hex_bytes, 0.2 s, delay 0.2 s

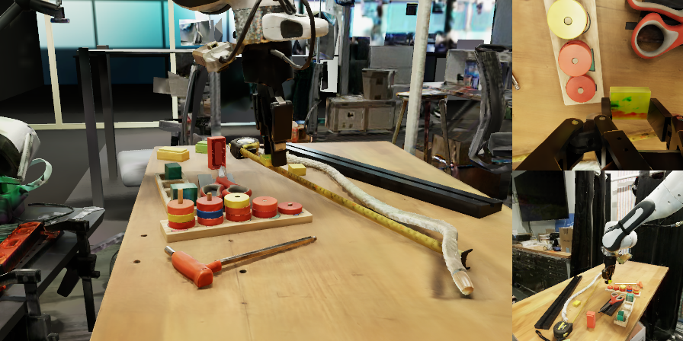R 30 179 724, 8 100 0, -24 2 97, 33. Camera 265, 0 27 96, 100 0 0

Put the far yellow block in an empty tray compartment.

8DD86F7E57FD8007F5FF1
